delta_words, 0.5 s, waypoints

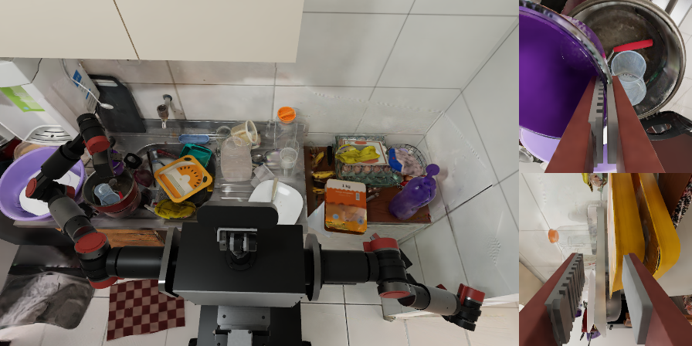R 492 1234 369, -50 1 86, -1 100 -1, 24. L -537 941 535, -23 97 5, 28 11 -95, 2. Camera 1321, 1 88 48, 100 -1 0

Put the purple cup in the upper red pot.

R right 0 open 1 L left 9 down 5 near 8 tipleft 1 close 2
